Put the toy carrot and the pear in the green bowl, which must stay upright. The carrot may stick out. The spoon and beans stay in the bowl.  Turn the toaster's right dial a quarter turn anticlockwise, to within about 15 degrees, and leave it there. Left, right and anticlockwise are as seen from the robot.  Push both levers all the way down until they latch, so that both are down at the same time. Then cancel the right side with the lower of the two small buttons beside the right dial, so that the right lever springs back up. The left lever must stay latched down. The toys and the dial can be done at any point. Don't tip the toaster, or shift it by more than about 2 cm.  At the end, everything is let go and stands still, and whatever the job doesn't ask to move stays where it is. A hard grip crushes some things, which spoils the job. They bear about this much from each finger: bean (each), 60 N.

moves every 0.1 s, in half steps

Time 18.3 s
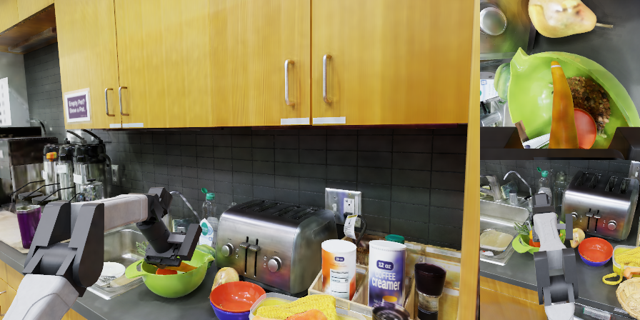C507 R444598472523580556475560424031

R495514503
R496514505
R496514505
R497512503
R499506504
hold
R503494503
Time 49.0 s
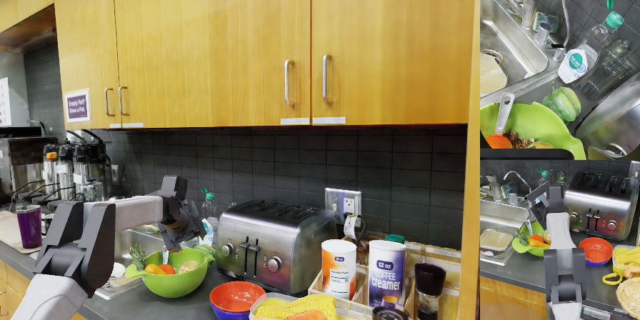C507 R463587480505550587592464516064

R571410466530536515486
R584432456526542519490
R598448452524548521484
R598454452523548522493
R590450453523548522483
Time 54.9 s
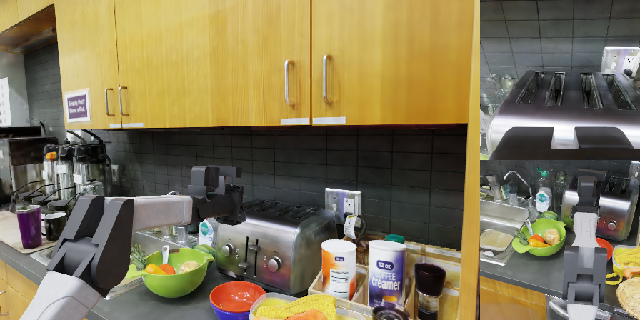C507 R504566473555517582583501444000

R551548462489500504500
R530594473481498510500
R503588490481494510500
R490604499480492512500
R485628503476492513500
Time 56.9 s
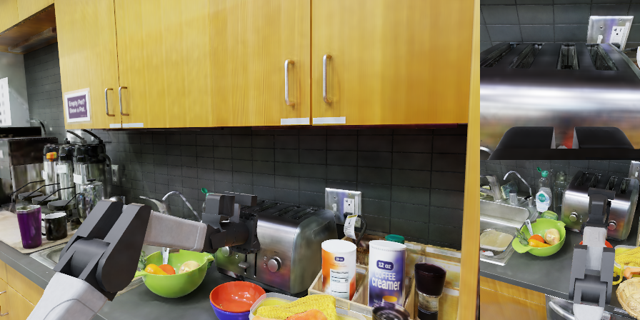C507 R511585467557522579581500442000

R475648489474494515500
R475646489474494515500
R475646489474494515500
R476646488474494515500
R476644488474494515500
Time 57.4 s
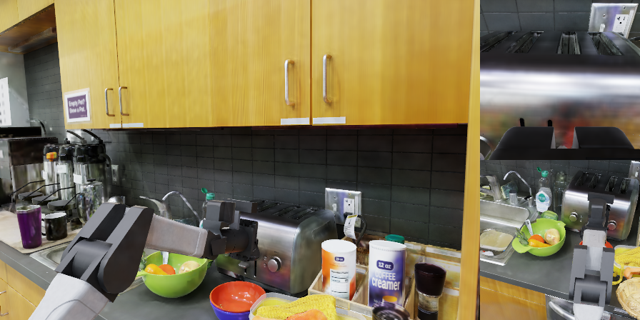C507 R511593466556527578581500442000

R478622489480494512500
R480584493485496508500
R481566494488496508500
R480572493486496507500
R478578492485496508500
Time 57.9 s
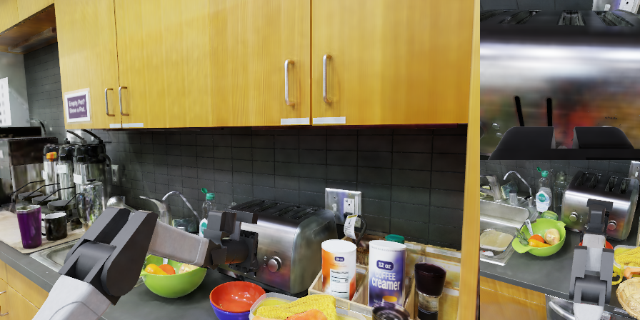C507 R510598465555530578582499442000

R479584490484496510500
R478586489484496510500
R477586491484496510500
R478586489484496510500
R477586491484496510500
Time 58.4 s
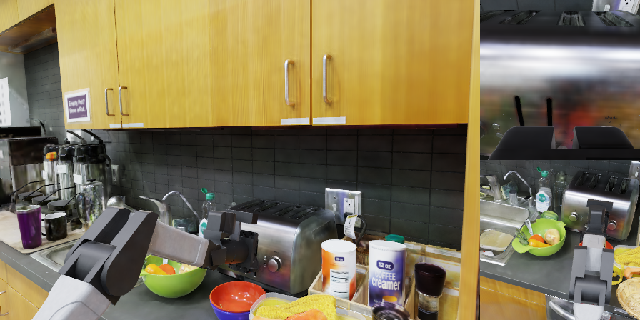C507 R510598465555530578582499442000

R478586489482496509500
R478586489482496509500
R477586491482496509500
R478586489482496509500
R477586491484496510500
R480548496489494507500
R483512501495494503500
R482466503500496500500
R482424506504494498500
R490382499510498498514
R498340496518500497508
R502344501524502494532
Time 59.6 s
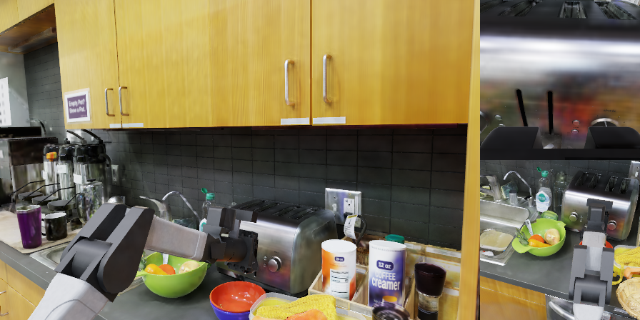C507 R508599463554536576582499443012

R505344510527500489522
R508342512529500488517
R508342512529500488500
R509342511529500488500
R509342511530502486500
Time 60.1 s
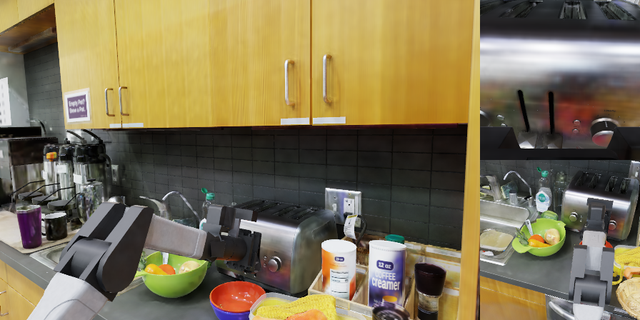C507 R508597463553536576582500443035

R509350511529502488500
R515386479523510501500
R521442444514518517500
R515496445506518521500
R537544445505516531515
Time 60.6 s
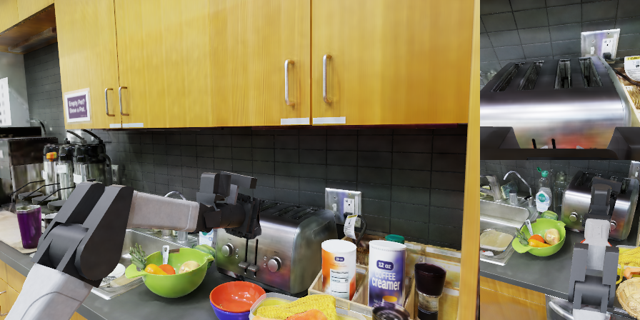C507 R509572461557522579579511440038

R550574451507514538515
R562598461511510546517
R562600476514508546507
R542600491510504537505
R525614514506500534500
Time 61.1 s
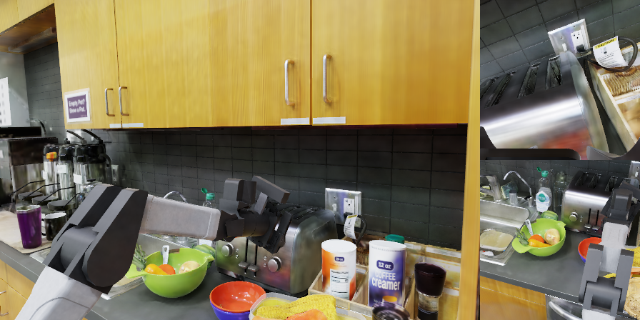C507 R521575454559524577570534437059

R516618524504500529500
R509606523502498525500
R504602514496498520500
R501594508493500515500
R500590506491500511500
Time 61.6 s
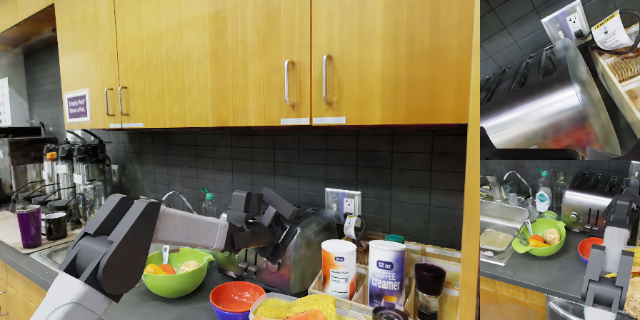C507 R521582457555526579567543439059

R503594503489500509500
R504598501489500509500
R502602501487500510500
R500606500485500511500
R501604498485500511500
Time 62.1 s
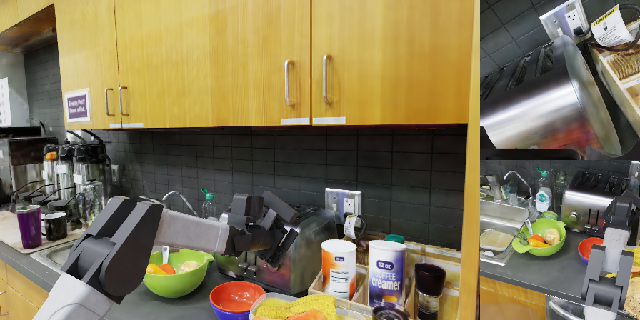C507 R521584458555526579567543439059

R501598498487500510500
R501592498487500510500
R501588498488500508500
R501588498488500508500
R501588498488500508500
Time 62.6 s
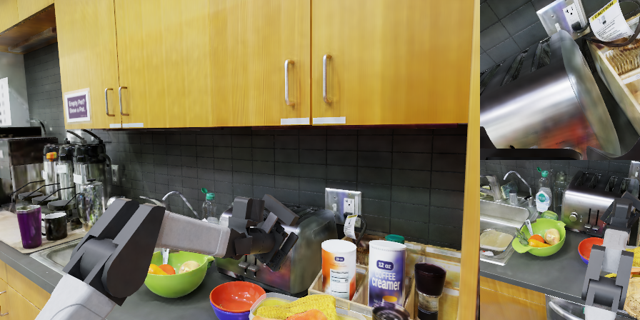C507 R521586458555528579566543439059

R500578497488500508500
R500552497493500505500
R501520496
R500504497
R498502496
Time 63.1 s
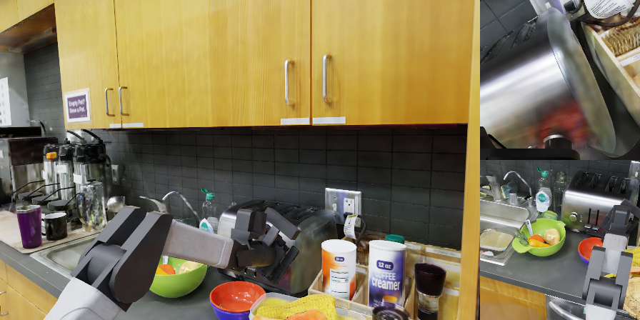C507 R521596458554532578565543437059

R498502496
R498504496
R498504496
hold
R498496499
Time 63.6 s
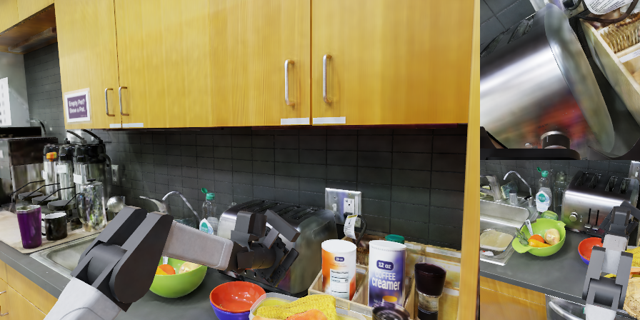C507 R521597457554533578565543437059

R500494500
R500490500
R500492500
R500492500
R500492500
R500492500
R500492500
R500492500
R500492500
R500492500
R499490502
R497488503
R499488502500502500460
R500486503500502500460
R502488501500502500460
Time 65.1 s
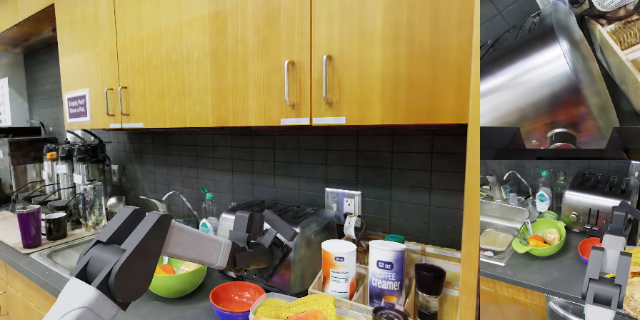C507 R519597458552533579566544439029

R507490498498504499472
R507490498498504499472
R507490498498504499472
R507490498489502485490
R507490498479498472490
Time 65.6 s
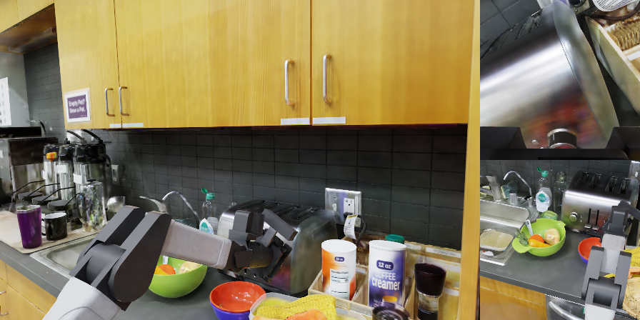C507 R519597458552534578567541438029

R511490496470498461490
R514488493467496456490
R515488495465496452490
R514488496463494450490
R514488496462494449490
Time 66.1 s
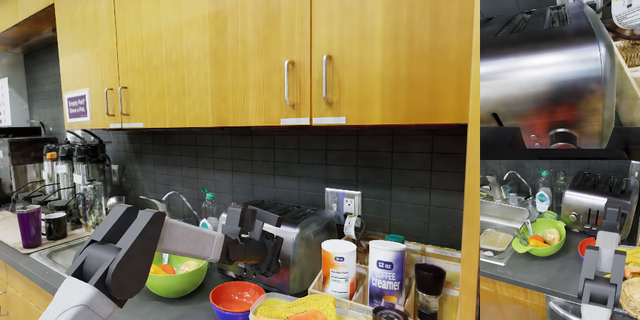C507 R519597458557536574575514436029

R514486499463494448490
R514486499462494446490
R514486499462494446490
R513486500462492446490
R512486502462492446490
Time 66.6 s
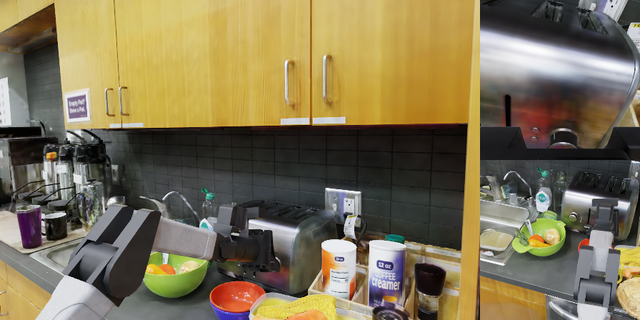C507 R520597457562536569578475443028

R512486502462494446490
R510486503460494445490
R509488505460494445490
R509488505460492445490
R508488506462492446490
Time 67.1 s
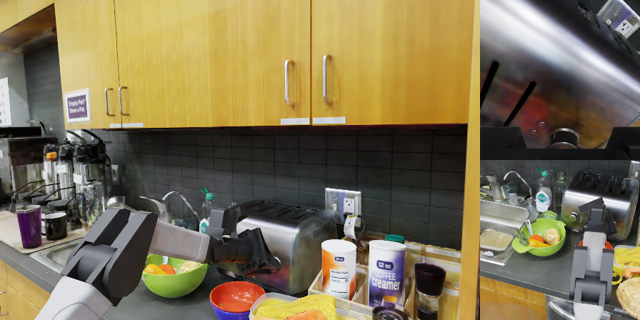C507 R521597456569533565569442457028

R508488506462490446490
R506490508462490446490
R504490508460490448490
R504490508460488448490
R502492510462488449490
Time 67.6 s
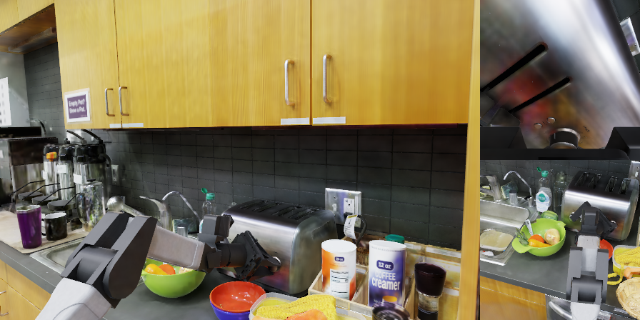C507 R521596456574528561551417476028

R502492510471490460490
R502494510481492473490
R502494510490494484526
R501494511495494488526
R501496511496494492524
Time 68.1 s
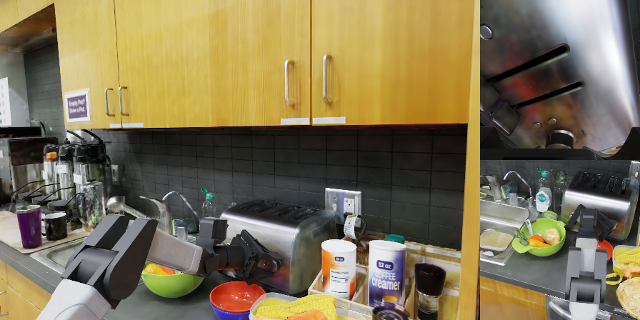C507 R522594456576524561540410485052

R499504510497494495500
R498508509
R498510509
R498514506
R499516504
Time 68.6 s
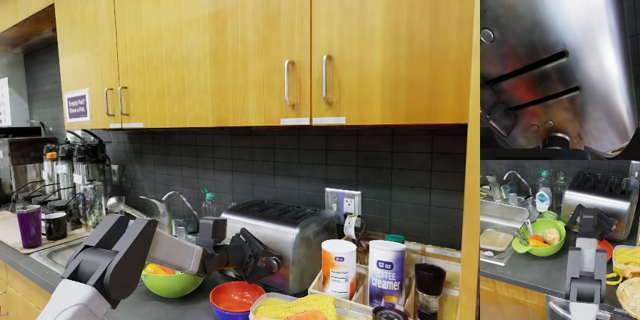C507 R522593457575522562538408487054

R496490505504500501500
R495466506508500499500
R482460490508500499500
R470458474508500499500
R463460463
R460452464
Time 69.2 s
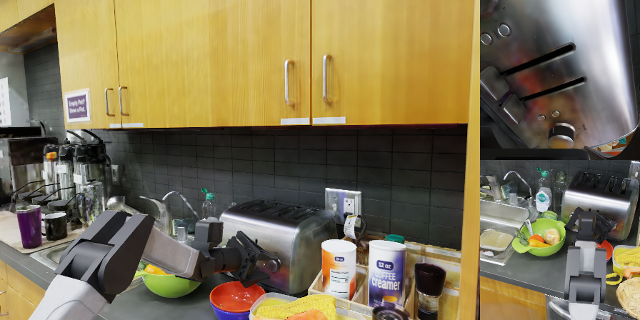C507 R519594454575523563538408488054

R471446475518500510494
R480448483530502520494
R485454490538502530493
R487462491541502535495
R487466491544500538490
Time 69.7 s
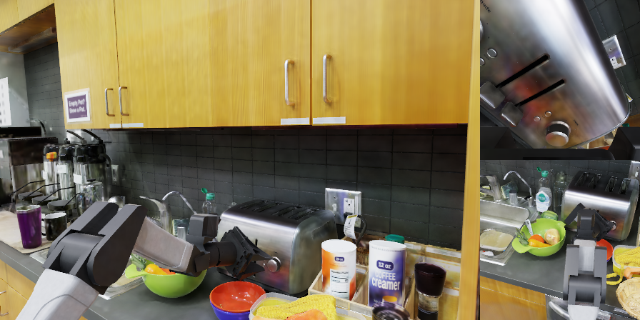C507 R515591453572522566549417474038

R484468494546500539500
R488466492546500539491
R492462491549502539500
R492460491549502539490
R492460491547502540500
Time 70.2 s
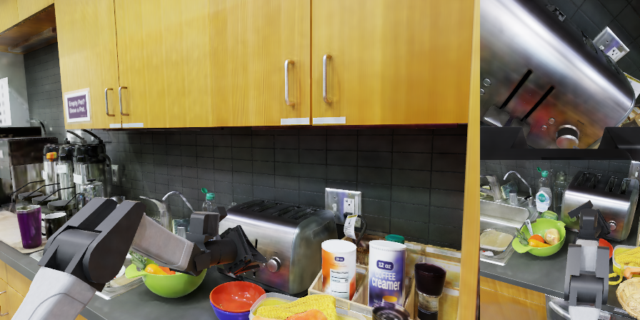C507 R512592455567521571566439456023

R489460491547500540490
R489460491547500540500
R489462491546500539490
R488462492546500539500
R488464492544500540493
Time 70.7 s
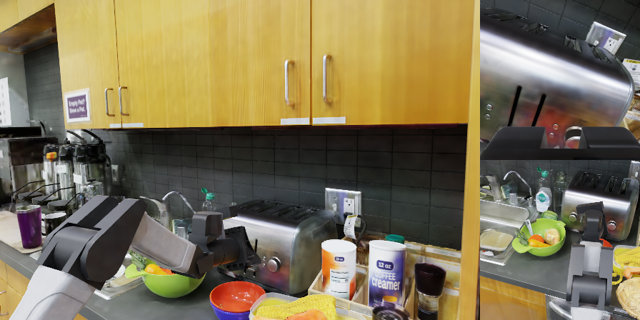C507 R510591456562517576577469444007

R487464491544500540500
R497480500541500538493
R506496508534500534500
R509500505523500525500
R515516510511502518500
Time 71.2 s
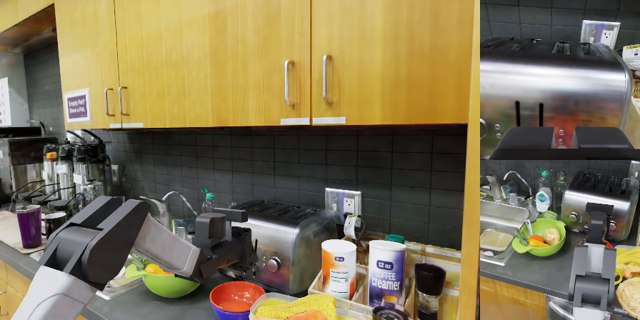C507 R510590458559513580580495441000

R521524515507502511500
R522528514504502508500
R520532507499502507500
R520526504498502506500
R519520503498502506500
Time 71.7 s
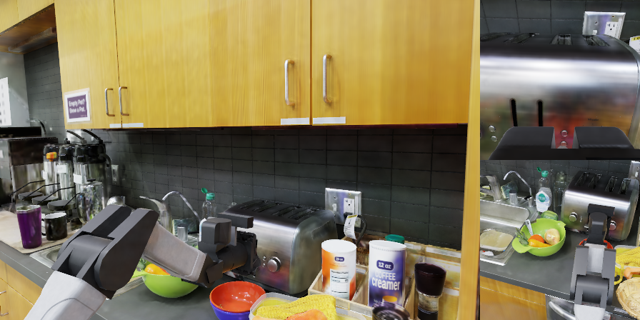C507 R511595462558514580581498441000

R517518501
R517518501
R517522501
R517522499499504504500
R514516496499504504500
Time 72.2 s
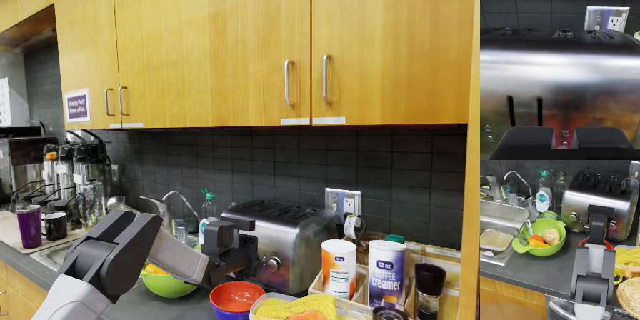C507 R512598463558515580581498442000

R514510493
R514506493
R514506493
R514506493
R512506495
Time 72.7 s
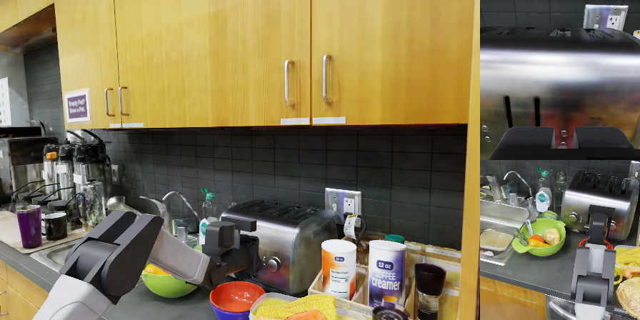C507 R513598463558515580581498441000

R507506495
R503504497
hold
hold
R500504503
R500504506
